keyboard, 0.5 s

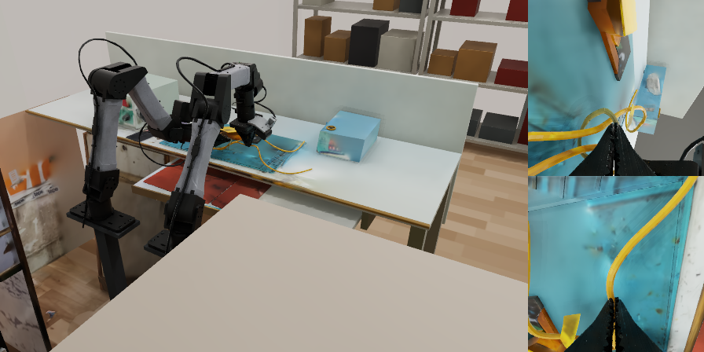R -55 624 1345, 4 100 8, -56 9 -82, 4. L -127 630 1391, 80 36 48, 30 -93 20, 2. Camera 724, 0 49 87, 100 0 0

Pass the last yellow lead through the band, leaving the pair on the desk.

R> x4 L> x2
